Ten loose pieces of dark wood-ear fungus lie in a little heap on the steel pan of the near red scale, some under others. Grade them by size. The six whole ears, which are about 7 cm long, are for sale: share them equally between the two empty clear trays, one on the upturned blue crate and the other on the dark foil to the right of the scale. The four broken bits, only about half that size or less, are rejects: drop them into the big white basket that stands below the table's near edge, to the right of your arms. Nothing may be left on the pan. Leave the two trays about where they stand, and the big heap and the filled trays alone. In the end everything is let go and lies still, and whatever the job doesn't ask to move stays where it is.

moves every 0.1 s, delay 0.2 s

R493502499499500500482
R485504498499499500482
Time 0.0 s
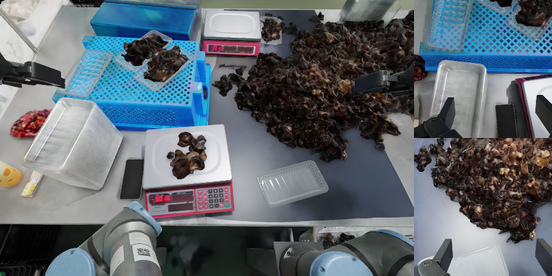C562 R595585325503589546600499496087 L413580326500587549600501498088

R467510495497498500482
R455514494496496499500
R439518492493495499500
R433520491492493499500
R429521490491492499500
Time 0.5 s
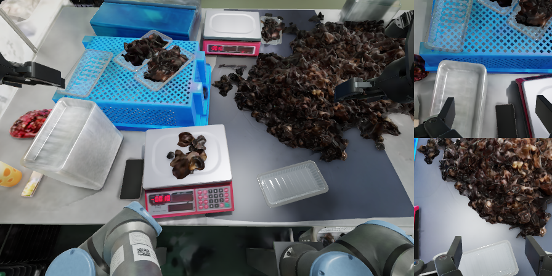C562 R581589323502591542600498500069 L413580326500587549600501498088

R429521490490491498500
R429521490489491498500
R429521490488491498500
R429521490489491499500
R429521490489491499500
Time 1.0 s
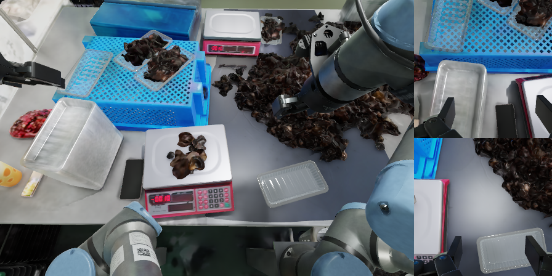C562 R549599318500596526599497514069 L413580326500587549600501498088

R429521489489491499500
R429520490489491498500
R428520490490492498500
R428520490491493499500
R434519491492494500500
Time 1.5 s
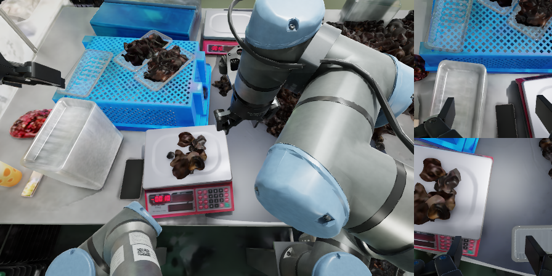C562 R517609314500600509596498528069 L413580326500587549600501498088

R440517492493495500500
R457512494496497500500
R469509496498498499500
R486504498
R493501500
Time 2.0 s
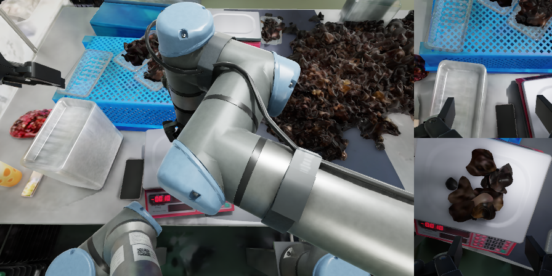C562 R494616311500600500594500534069 L413580326500587549600501498088

hold
hold
R500508499500497501500
R500517499500495501500
R501539497500485500500
R501554496500477500500
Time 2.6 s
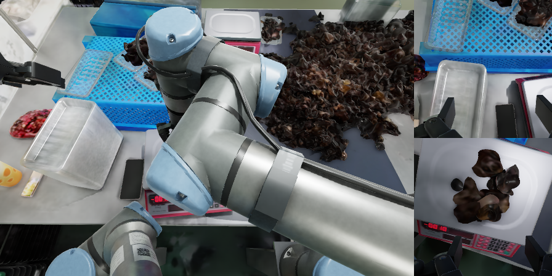C562 R492619310500600500593500538069 L413580326500587549600501498088

R501569495500470500500
R501570496500470500500
R501558497500480500500
R501544498500490499500
R500528499
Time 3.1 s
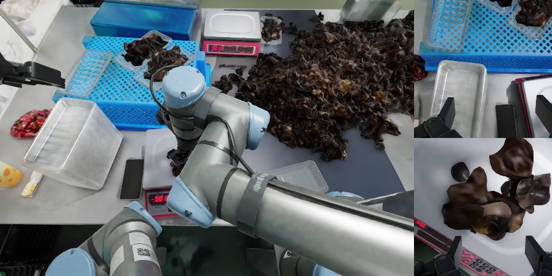C562 R492646309500600500571500570069 L413580326500587549600501498088

R500522499
R500515499
R500512500
R500507500
R500503500
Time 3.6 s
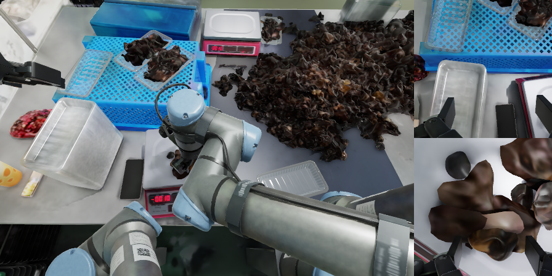C562 R492655309500600500570500571069 L413580326500587549600501498088

R501501500499500500460
R501501500499500500460
R500501500500500500460
R500501500500500500460
R500501500500500500460
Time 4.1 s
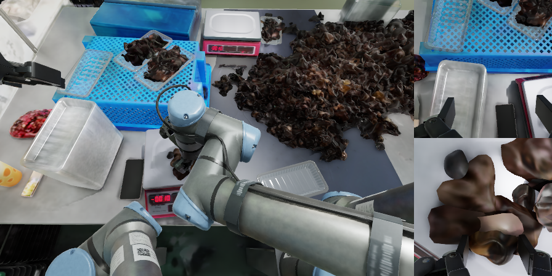C562 R492655309500600500570500571054 L413580326500587549600501498088

R500500499499500500460
R500497500500500500460
R500495500
R500490500
R500485500
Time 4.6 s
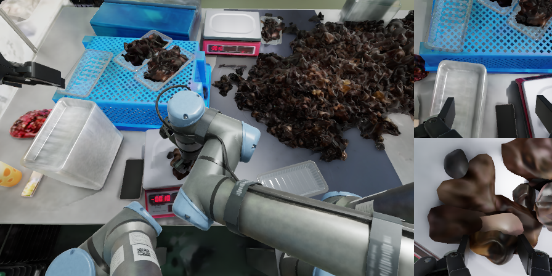C562 R493655309501600500570500571054 L413580326500587549600501498088

R499473500
R499465500
R499465500
R500472500
R499485500
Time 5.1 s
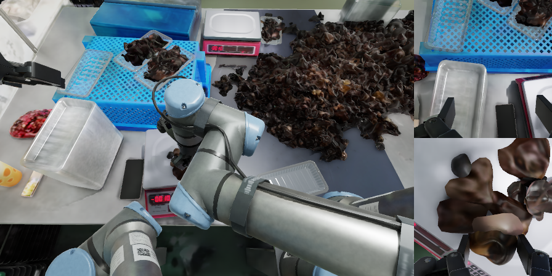C562 R493644309501600500570500571054 L413580326500587549600501498088

R499492500
hold
hold
R508499500 L508504498499501500482
R517499499 L516509495498501500482
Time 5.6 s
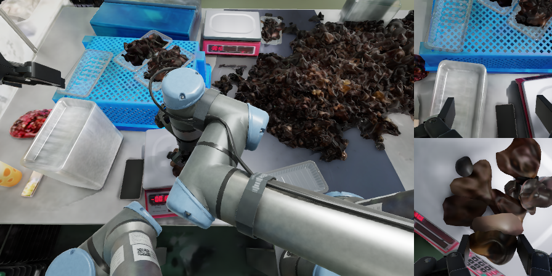C562 R493641309501600500570500571054 L413580326500587549600501498088

R539500498 L537520489494504501484
R553501496 L550527484491505502500
R570502495 L565534480487509503500
R575502495 L567536478485509503500
R579502495 L571538478482511503500
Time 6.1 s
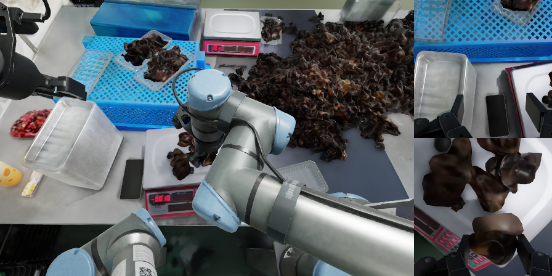C562 R510641307500600500570500571054 L429589321501592540600502492070

R579501495 L571539477481511503500
R579503494 L571538477481512503500
R579503494 L570537477483511503500
R579507494 L566535479485509502500
R579508494 L563533481487508502500
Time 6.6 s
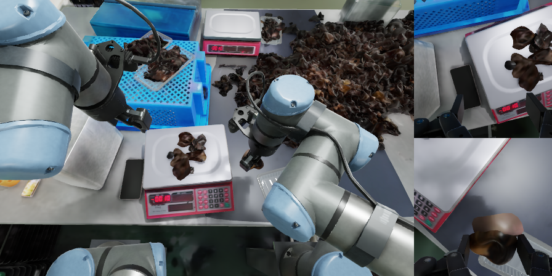C562 R545642305500600500570500571054 L461606311501599513596502474070

R578513494 L546524486492505501500
R577516494 L533517490495504501500
R574525494 L514507496
R571531495 L507504498
R556548496
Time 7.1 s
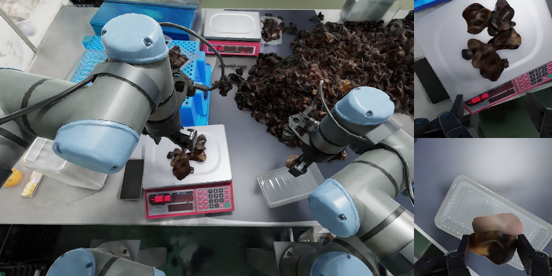C562 R580648302500600500570500571054 L480616305500600500594500466070

R543560497
R521564497
R509558498
R500542499
R500529499
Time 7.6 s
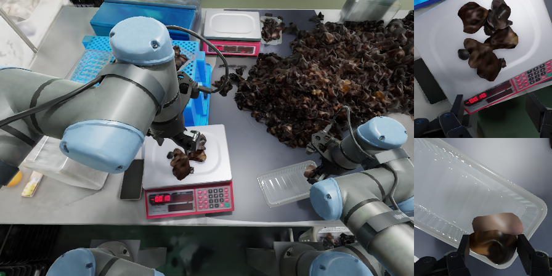C562 R597672301500600500570500571054 L481616305500600500594500466070

R500515500
R500511499
R500506500
R500503499
R500501500500500500516
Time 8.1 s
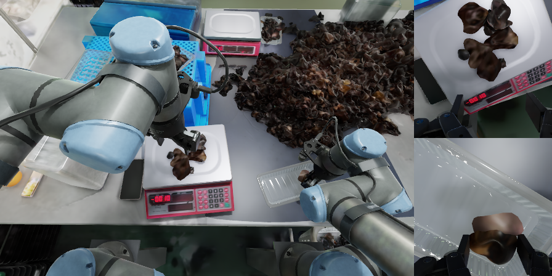C562 R597680301500600500570500571054 L481616305500600500594500466070

R500500500500500500516
R500500500500500500516
R500500499500500500514
hold
hold
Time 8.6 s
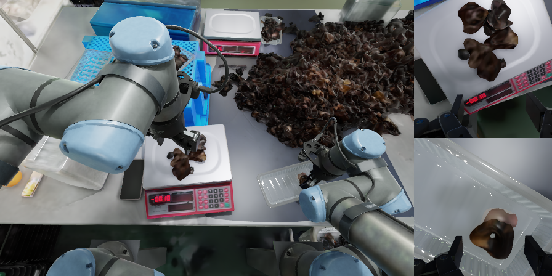C562 R597681301500600500570500571070 L481616305500600500594500466070

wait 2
R499492501 L500508500500495500500
R499484501 L500516500500491500500
R497463504 L500533500500477500500
R495449504 L499543500500467500500
R489433508 L499550500500457500500
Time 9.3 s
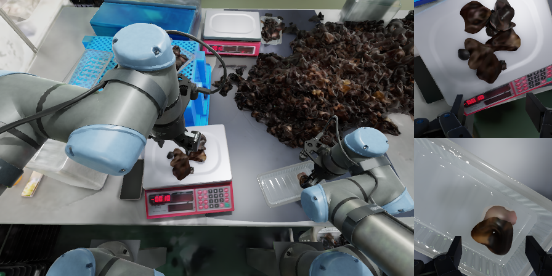C562 R597676300500600499570500571070 L481621305500600500597500476070

R484429509 L499549500499456500500
R469433516 L499552500499460500500
R458441519 L499555500499464500500
R443459525 L499547499500479500500
R437471527 L499536499500491500500
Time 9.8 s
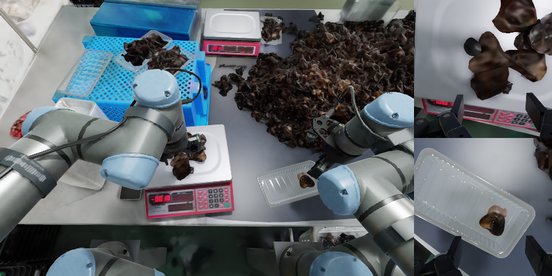C562 R587647306500600500570500571070 L481644305500600500592500539070

R435486527 L499524499
R440491525 L500520499
R456496519 L500514499
R469496514 L500511499
R486498506 L499506499
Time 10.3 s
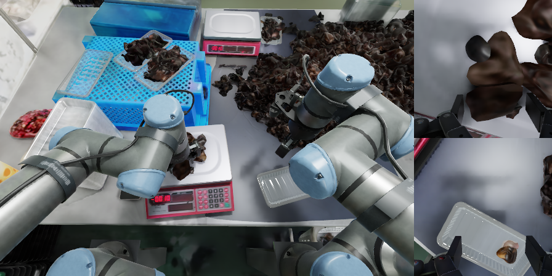C562 R560638317500600500570500571070 L481656305500600500589500546070

R493499503 L499503499
L499501499500500500460
L499501499500500500460
L499501499500500500460
L500500499500500500460
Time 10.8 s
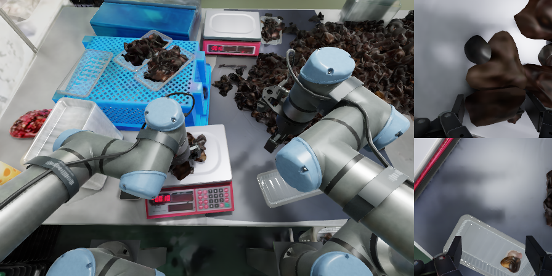C562 R557638319500600500570500571070 L481657305500600500589500546053

L499501498499500501460
L499501498499500501460
L499499498499500501460
L499496499
L499490499
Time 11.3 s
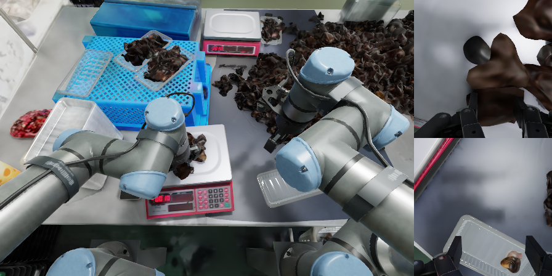C562 R557638319500600500570500571070 L481657306500600500589500546040

L499485499500500500463
L499472499500500500468
L500462500500500500473
L500463500500500500485
L500471500500500500495
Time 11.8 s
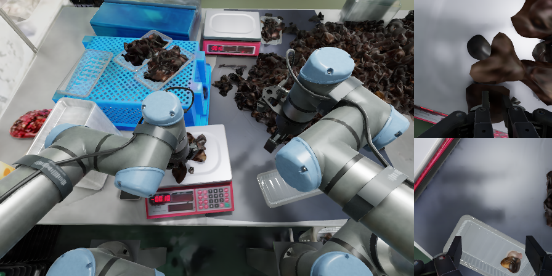C562 R557638319500600500570500571070 L481647305500600500589500546006

L500485500500500500495
L500492500500500500495
hold
hold
hold
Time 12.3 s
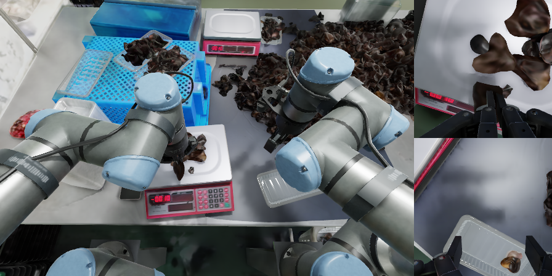C562 R557638319500600500570500571070 L481640305500600500589500546005

hold
R492500498500501500464 L494496506500499500495
R485500497500502500464 L489493511499498501495
R466499493500507500464 L474484525498497502495
R453499490500510500478 L465478533496496504495
R436499487500516500492 L453471544495493506495
R431499486500518500500 L450470547493492507495
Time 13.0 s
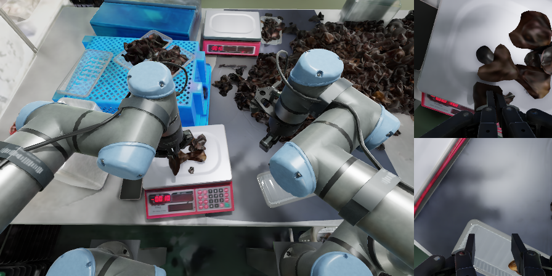C562 R547638316500600500575500566034 L473635312498600498587503549005

R427499485500522500500 L446470550492490508495
R427499485500523500500 L446471550492490508495
R426499485500523500500 L446474551491489509495
R426499485500522500500 L446476552491489510495
R432499485501518500500 L445480553490488510496
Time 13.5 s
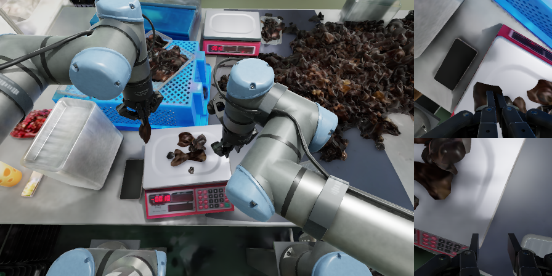C562 R515638310500600499593500538034 L450622334487598485578520559005

R439500487501515500500 L445482553491488510495
R456499491500509500500 L445486554490488510495
R469499494500505500500 L445489555491489510495
R486499497 L445493556491489509495
R494500499 L445495556492490509495
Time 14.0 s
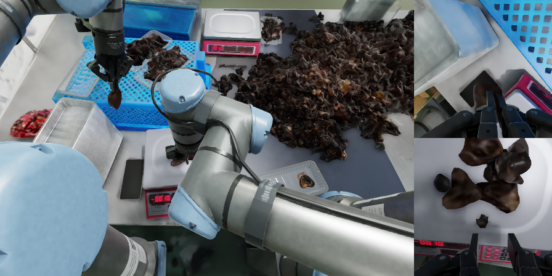C562 R490638305500600500598500518034 L425613359476591467561540568005

L445499557492490508495
L445502557493491508495
L445508557494493506496
L446511556495495505495
L450525553497497502495
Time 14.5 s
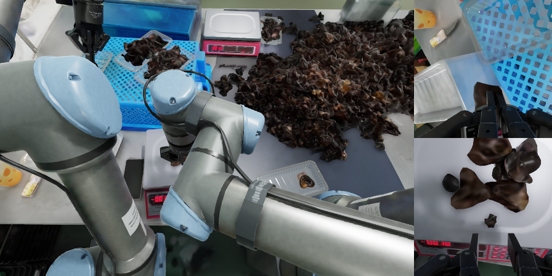C562 R489638304500600500598500518034 L401612384471584454545555570005

L453536549
L470549531
L484552516
L497542502
L498526501
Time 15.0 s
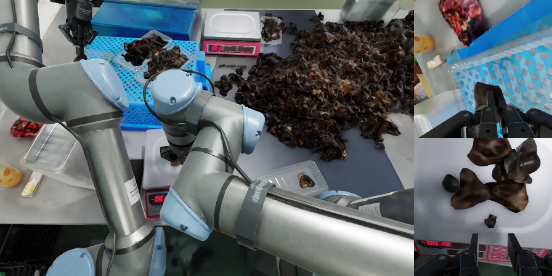C562 R489638305500600500598500518034 L384629402471582450542558570005

L499514500
L500511500
L500504500
hold
L500499500500500500540
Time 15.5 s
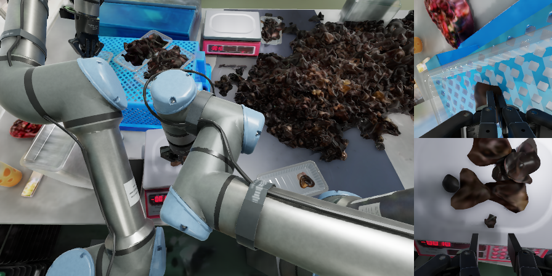C562 R489638305500600500598500518034 L384637403471582451542558570005

L500499500500500500540
L500499500500500500540
L500500500500500500537
L500500500500500500525
L500500500500500500513
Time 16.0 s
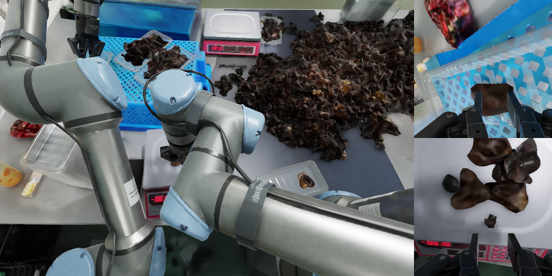C562 R489638305500600500598500518034 L384637403471582451542557570043

hold
hold
R500507499500501501500 L500492499
R500514499 L500485499
R501529498500503500500 L500466496
R501538498500503499500 L501454493
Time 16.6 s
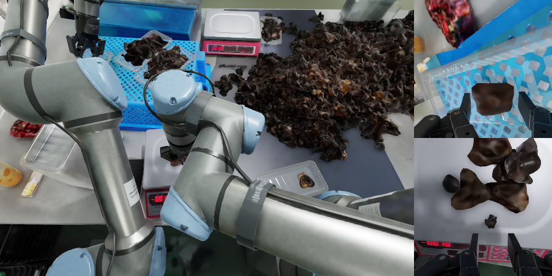C562 R489640304499600500599501517034 L384634402471582450543558570056

R501537498 L512451476
R500529499 L522456461
R500520499 L534469445
R500518499 L537477442
R500513499 L540489439
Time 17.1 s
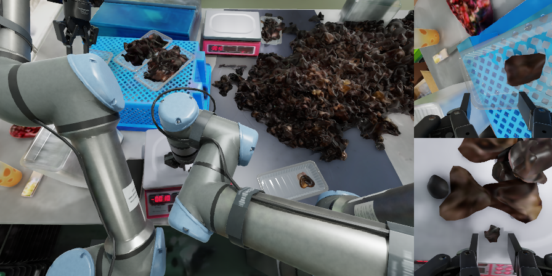C562 R489653304500600500599500514034 L390615390471582450543558570056

R500510499 L540493439
R500505499 L541497439
R500503499 L540499439
R500502499499500500466 L537500444
R500502499499500500466 L533500449
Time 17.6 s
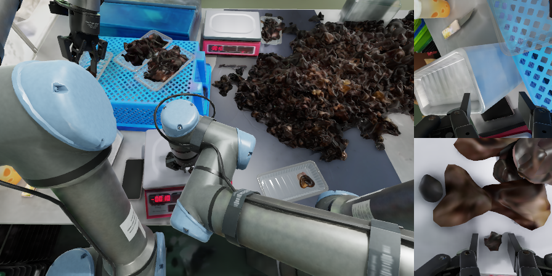C562 R489657304500600500599500514034 L408612362471582450543558570056

R500501499500500500466 L524500464
R500500500500500500480 L517500474
R500497500500500500485 L508500489
R500493500500500501485 L504501495
R500488500500500500485
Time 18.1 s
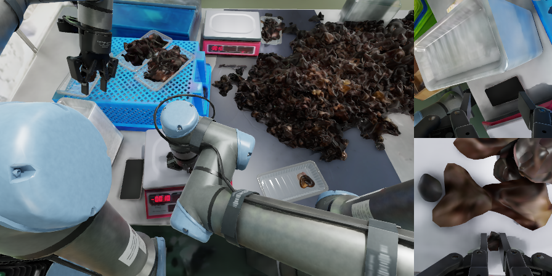C562 R489657304500600500599500514015 L418612346471582451542557570056

R500484501
R499472501
R500462500
R500462500
R500470500
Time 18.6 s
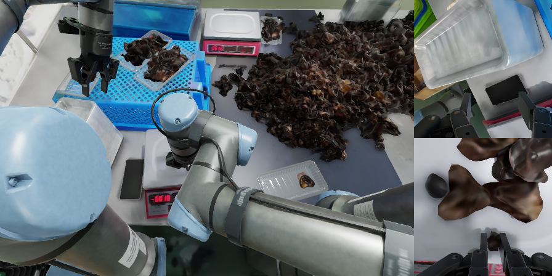C562 R489648304501600500599499514015 L418612347471582451542557570056

R499485500
R499492500
hold
hold
R509499501 L507503498501501499520
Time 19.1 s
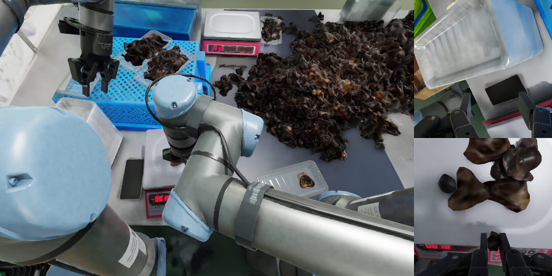C562 R489641304501600500599500514015 L418612347471582451542557570056

R517499503 L514506497502501499520
R539499506 L532512493505503496518
R554499508 L544516491508505494506
R571499510 L559522487512508490500
R575499512 L565524486515510488500
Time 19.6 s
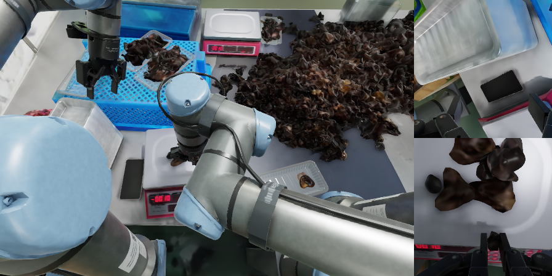C562 R500640306500600500599500514015 L428617345473585456547552571075

R579499512 L569526485517511486500
R579498512 L569526486518512485500
R579498511 L568526486518512485500
R579499511 L569525486517512486500
R579500508 L563523487514509489500
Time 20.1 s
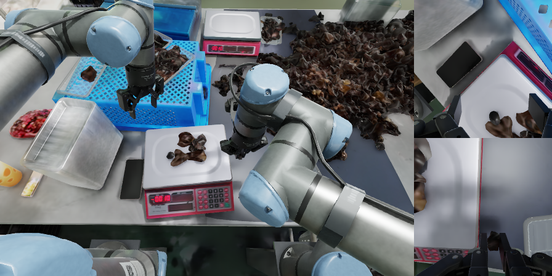C562 R535639311500600500599500514015 L458629338487598483567521571076

R580500506 L557521488511508491500
R579501502 L541515491507504494500
R580502500 L529510493505503496500
R579504494 L513503498
R580505491 L505501499
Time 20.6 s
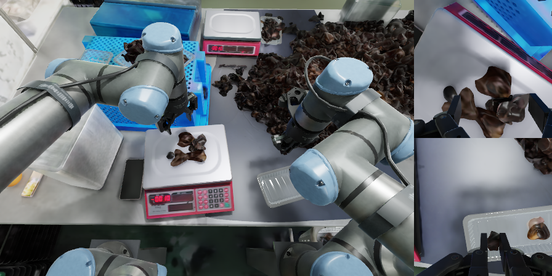C562 R571640313500600500599500515015 L481638333499600499576501565076

R578506485
R577507482
R574509474
R573510470
R569512463
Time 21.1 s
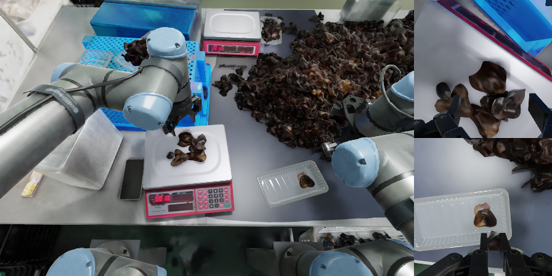C562 R606642306500600500599500514015 L482638333500600500576500565076

R567513460
R562516453
R559517450
R555519446
R554521445
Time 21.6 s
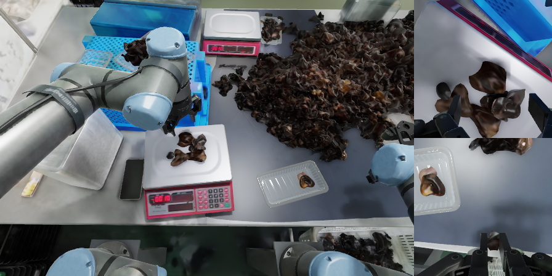C562 R635648287500600500599500514015 L482638333500600500576500565076

R551526444
R550530444
R545536444
R542539444
R535545445
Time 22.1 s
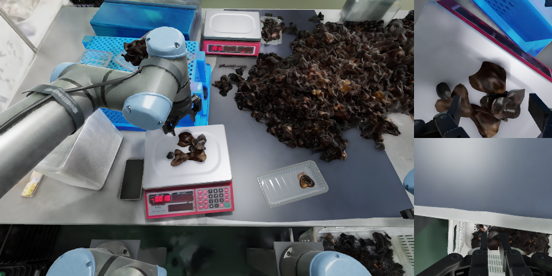C562 R658660263500600500599500514015 L482638333500600500576500565076

R531549445
R522556448
R517560449
R511559455
R509555458
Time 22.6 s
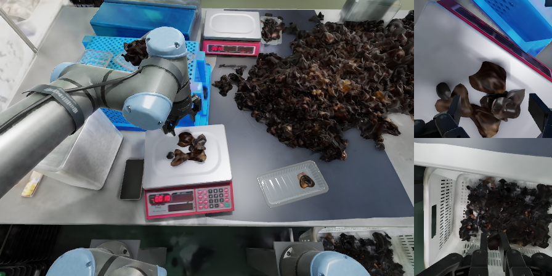C562 R671682239500600500599500514015 L482638333500600500576500565076

R506541470
R504530478
R502513490
R500505495
R500500499500500501530
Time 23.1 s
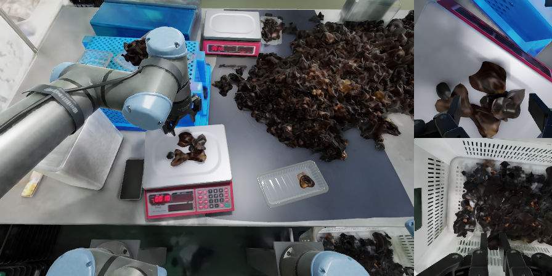C562 R674700226500600500599500514015 L482638333500600500576500565076

R500500500500500500530
R500500500500500500530
R499500500500500500523
R500500500500500500511
hold
